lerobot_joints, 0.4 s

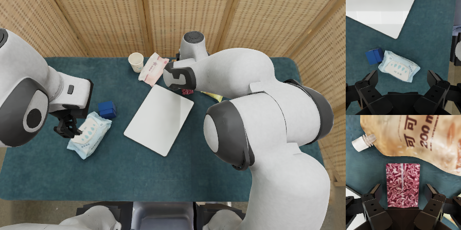R joints 11 40 3 -104 -4 143 -40, 625 -93 16, -1 -1 -100, 21 -98 1, 73. L joints -1 -41 0 -153 0 114 45, 334 246 311, 1 0 -100, -100 1 -1, 85. Camera 144 -28 859, 36 0 -93, 3 -100 1
{"right_j1.pos": 11.1, "right_j2.pos": 40.0, "right_j3.pos": 3.2, "right_j4.pos": -103.9, "right_j5.pos": -3.8, "right_j6.pos": 143.2, "right_j7.pos": -40.2, "right_grip.pos": 86, "left_j1.pos": -0.9, "left_j2.pos": -40.7, "left_j3.pos": 0.2, "left_j4.pos": -153.4, "left_j5.pos": 0.3, "left_j6.pos": 113.5, "left_j7.pos": 44.8, "left_grip.pos": 100}

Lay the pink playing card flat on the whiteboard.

{"right_j1.pos": 11.3, "right_j2.pos": 40.4, "right_j3.pos": 3.1, "right_j4.pos": -103.6, "right_j5.pos": -3.9, "right_j6.pos": 143.7, "right_j7.pos": -39.8, "right_grip.pos": 86, "left_j1.pos": -0.9, "left_j2.pos": -40.7, "left_j3.pos": 0.2, "left_j4.pos": -153.4, "left_j5.pos": 0.3, "left_j6.pos": 113.5, "left_j7.pos": 44.8, "left_grip.pos": 100}
